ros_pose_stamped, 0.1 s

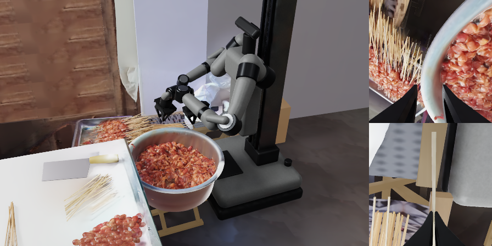R 142 -282 296, -13 4 -99, -10 99 5, 2. L 375 -94 499, 15 -23 -96, -35 90 -27, 29. Camera 825 1505 1601, -28 -78 -56, -94 33 0
right_pose: {position: {x: 0.1418, y: -0.2823, z: 0.2959}, orientation: {x: 0.051, y: -0.996, z: -0.022, w: 0.063}}
right_gripper: {position: 0.0017}
left_pose: {position: {x: 0.3746, y: -0.0945, z: 0.4989}, orientation: {x: -0.187, y: 0.972, z: -0.130, w: 0.053}}
left_gripper: {position: 0.0286}

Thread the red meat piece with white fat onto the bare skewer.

right_pose: {position: {x: 0.1325, y: -0.2788, z: 0.3094}, orientation: {x: 0.076, y: -0.994, z: -0.011, w: 0.074}}
right_gripper: {position: 0.0000}
left_pose: {position: {x: 0.3628, y: -0.0678, z: 0.4915}, orientation: {x: -0.205, y: 0.973, z: -0.103, w: 0.040}}
left_gripper: {position: 0.0301}
